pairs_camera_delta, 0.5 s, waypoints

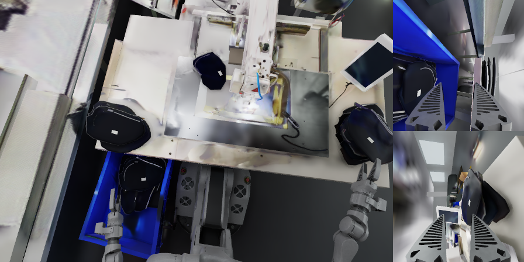R 828 156 1066, 52 -75 40, -11 41 91, 68. L -458 360 1281, -15 -79 59, -7 -59 -80, 84. Camera 1719, -1 -25 -97

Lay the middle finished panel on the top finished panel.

R: position x=-4 y=+8 z=-2 rotation rx=-0.3 ry=+0.1 rz=-0.4 grip=+2 | L: position x=+0 y=+1 z=+0 rotation rx=+0.0 ry=+0.0 rz=+0.1 grip=+2
